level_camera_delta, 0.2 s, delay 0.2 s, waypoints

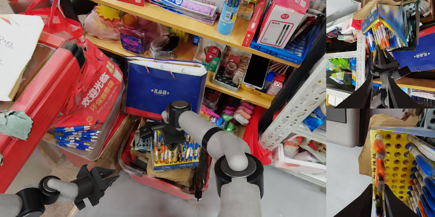R 48 916 355, 0 95 -32, -15 31 94, 14. L -131 828 229, 68 55 49, -58 0 81, 19. Camera 970, 2 87 49, 100 -2 0

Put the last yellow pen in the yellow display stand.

R500460510499501501515 L500500500499499500502
